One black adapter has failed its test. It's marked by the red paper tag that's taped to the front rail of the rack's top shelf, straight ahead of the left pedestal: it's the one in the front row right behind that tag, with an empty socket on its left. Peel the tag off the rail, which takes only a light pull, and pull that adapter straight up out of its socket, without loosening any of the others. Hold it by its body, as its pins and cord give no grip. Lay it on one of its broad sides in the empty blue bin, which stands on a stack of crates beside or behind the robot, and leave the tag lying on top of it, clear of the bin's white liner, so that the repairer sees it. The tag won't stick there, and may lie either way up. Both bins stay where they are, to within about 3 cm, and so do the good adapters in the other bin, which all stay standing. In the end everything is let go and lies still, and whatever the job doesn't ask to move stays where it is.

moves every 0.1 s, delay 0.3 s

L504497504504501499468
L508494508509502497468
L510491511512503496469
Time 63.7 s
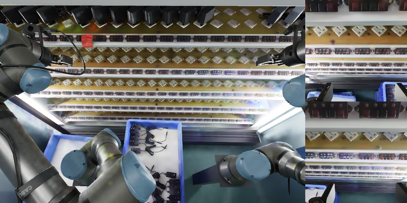C561 R621636369498587549600501501088 L401637371500587549600500498087

L509492509510502497485
L513487511514503497500
L517483513518503496500
L520478515522505496500
L521477515522505496500
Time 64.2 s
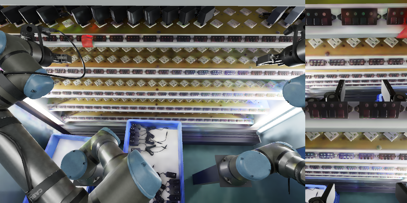C561 R621636369498587549600501501088 L406633375507576564600496494056

L520477515522506497500
L520477515522506496500
L517477516521507496500
L515478517520508495500
L512478518519510495500
